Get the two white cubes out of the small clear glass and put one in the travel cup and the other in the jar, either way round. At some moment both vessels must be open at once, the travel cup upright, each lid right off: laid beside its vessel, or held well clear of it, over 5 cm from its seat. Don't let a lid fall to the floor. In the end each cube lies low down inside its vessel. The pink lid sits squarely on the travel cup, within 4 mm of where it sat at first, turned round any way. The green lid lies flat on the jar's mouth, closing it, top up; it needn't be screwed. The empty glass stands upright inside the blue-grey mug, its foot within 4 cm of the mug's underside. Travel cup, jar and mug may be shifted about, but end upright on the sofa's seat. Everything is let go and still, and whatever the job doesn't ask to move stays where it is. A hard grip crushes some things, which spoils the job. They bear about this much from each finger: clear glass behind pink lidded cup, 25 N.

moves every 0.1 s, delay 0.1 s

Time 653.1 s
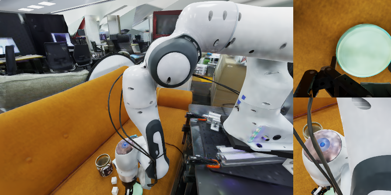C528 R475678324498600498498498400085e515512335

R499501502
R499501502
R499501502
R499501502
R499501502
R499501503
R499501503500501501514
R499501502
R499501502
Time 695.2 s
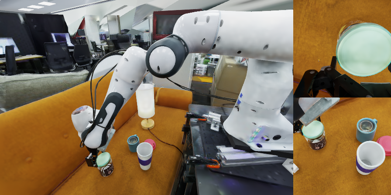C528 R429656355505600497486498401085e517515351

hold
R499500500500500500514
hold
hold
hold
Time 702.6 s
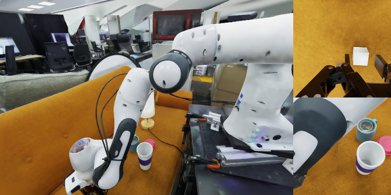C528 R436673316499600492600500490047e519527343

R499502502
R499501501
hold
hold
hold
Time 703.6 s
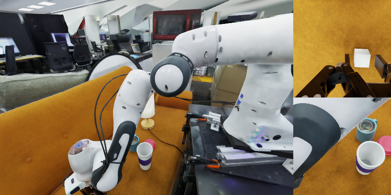C528 R436674316499600494600500490047e519529341

hold
hold
R500500500500500500468
R500500500500500500468
R500500500500500500470
R500500500500500500481
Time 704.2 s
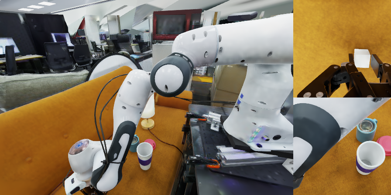C528 R436674316500600494600500490030e519529341

R500500500500500500490
R500500500500500500492
R500500500500500500492
R500500500500500500492
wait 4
R500495500
R500491500
R501484500
R501478500500501500490
R506471504500506499490
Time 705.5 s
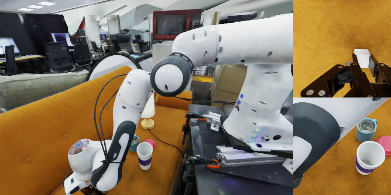C528 R435673316499600494600500490023e519527341

R512467508500511499490
R522459515500519499490
R531452522501524499490e489420511
R542442529501530498490e492406510
R550433535501535497490
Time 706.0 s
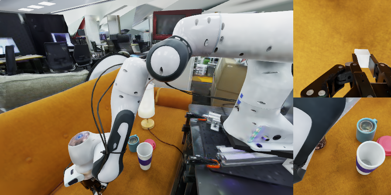C528 R437664319498600494596500473023e516515344

R556427539502538497490
R561424540502540497490
R567425540502541497490
R571428540501542497490
R574435540501542498490
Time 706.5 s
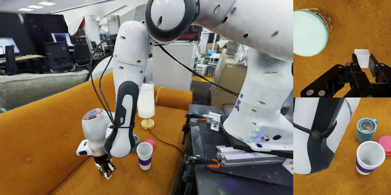C528 R450645333498600496575499434023e517488347

R576441540501542498490
R579451540501542499490
R581458540501542499490
R577467537501539499490
R573473534501537500490
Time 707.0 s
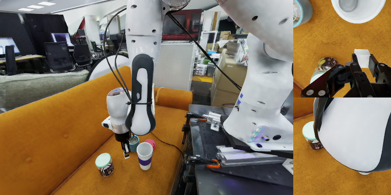C528 R474631348500600498533498406023e523467348

R560480527501532500490
R549484521501528501490
R533489512501521501490
R521491507501516501490
R512491502501510501490
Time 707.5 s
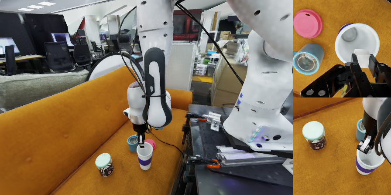C528 R492629357502600499500499400023e527461351

R507490501500507502490
R505490501500505502490
R505490500500504502490
R505490500500503502490
R505490500500503502490
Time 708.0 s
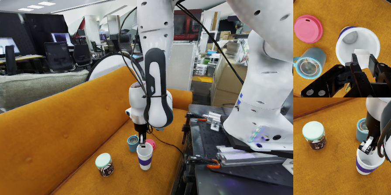C528 R493629358502600499495500400023e527461351

R505491500
R504492500
R502494500
R500497499
hold
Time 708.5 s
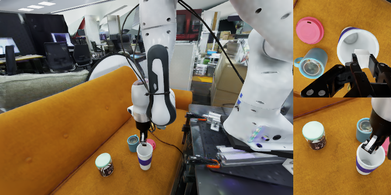C528 R495626358500600500493500400023e529459351

R499502499
R499503499
R499503499
R499503499
R499503499
R499503500
R499503500
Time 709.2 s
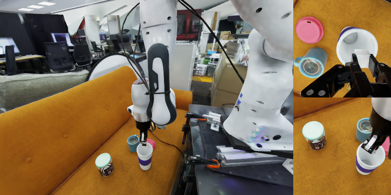C528 R495626358500600500493500400023e529458351

R499503500
R499503500
R499503500
R499502500
R498502501
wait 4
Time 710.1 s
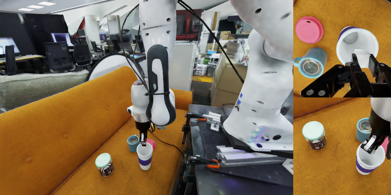C528 R494626358500600499493499400024e528459351

R501504500
R501508501
R501520501
R501530502
R499538502
R499543502
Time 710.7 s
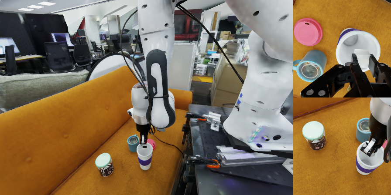C528 R495630358501600499492499400024e527462352

R498541502
R497537503
R492529503
R487522504
R478513504
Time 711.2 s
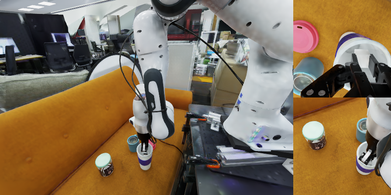C528 R495644358501600499492499400024e521475353

R472506504
R468502503
R470500502
R477500501
R480500501
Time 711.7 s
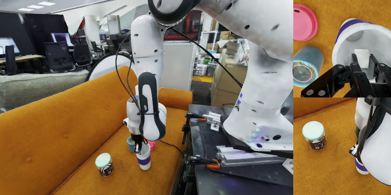C528 R486646359499600499492499400024e520478354

R484501499
R485501499
R487501499
R489501499
R490501499
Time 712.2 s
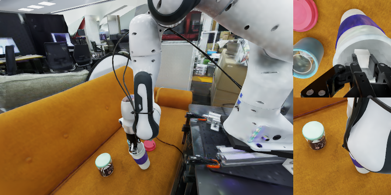C528 R480645360499600499492499400023e520479354

R490501498
R490501498
R493501498
R496501498
R499501498
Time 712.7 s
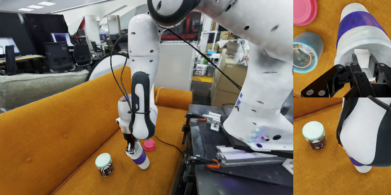C528 R476645360499600499493499400023e520480353

R500501498
R500501498
hold
hold
R501500503
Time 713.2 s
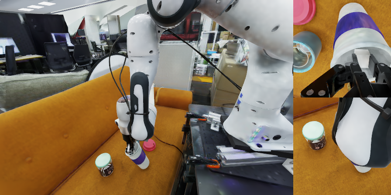C528 R476646359500600499493499400023e519480352

R501500503
R501500502
hold
hold
hold
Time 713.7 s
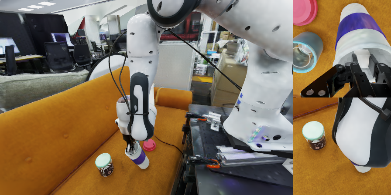C528 R476646360500600499493500400023e519480352

hold
R500499500500500500514
R500499500500500500506
R500499500500500500506
hold
hold
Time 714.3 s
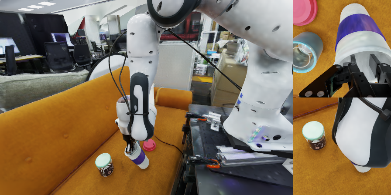C528 R476646360500600499493500400029e519480352

hold
hold
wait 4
R505499500
R509499500
R516500499
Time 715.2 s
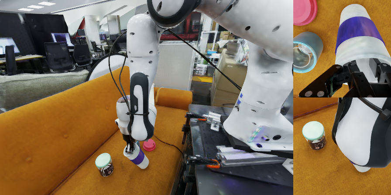C528 R476646360500600499493500400029e519480352

R523499499
R527498498
R529498498
R531498497
R531498496
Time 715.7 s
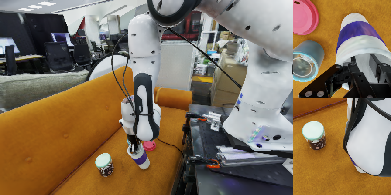C528 R483646360501600500493500400029e519479352

R529497496
R527495497
R522487497
R517478499
R511464500
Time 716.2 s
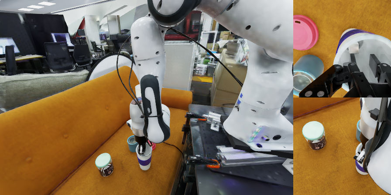C528 R493647358502600500492500400029e520478352

R505453501
R504448506500502502500
R505447511499504501500
R510456524499506500540
R512464535498508499540
